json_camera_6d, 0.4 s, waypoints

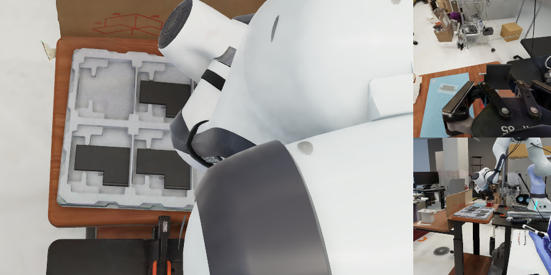R 204 3 827, 71 40 58, -16 89 -42, 43. Camera 851, 16 -39 -91
{"arm": {"position": [0.204, 0.003, 0.827], "rotation": [0.684, -0.210, -0.699, -0.159, 0.892, -0.423], "gripper": 0.043}}

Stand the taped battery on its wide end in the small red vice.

{"arm": {"position": [0.203, -0.005, 0.843], "rotation": [0.625, -0.244, -0.741, -0.133, 0.902, -0.410], "gripper": 0.003}}
